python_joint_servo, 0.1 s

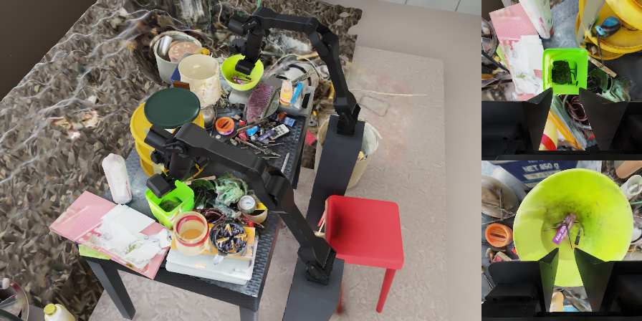R joints -9 116 109 -73 0 -5, 421 -376 145, 17 -3 -98, -8 -100 1, 25. L joints -8 122 129 -79 0 18, 463 246 191, 28 -4 -96, -43 -90 -9, 43. Camera 79 850 1157, 18 -60 -78, -96 -29 0
right.servo_j([-0.155, 2.024, 1.907, -1.280, 0.000, -0.081])
right.gripper.move(0.025)
left.servo_j([-0.145, 2.137, 2.244, -1.386, -0.008, 0.318])
left.gripper.move(0.043)

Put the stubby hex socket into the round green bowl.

right.servo_j([-0.091, 1.810, 1.722, -1.225, -0.008, -0.049])
right.gripper.move(0.026)
left.servo_j([-0.142, 2.136, 2.252, -1.394, 0.000, 0.317])
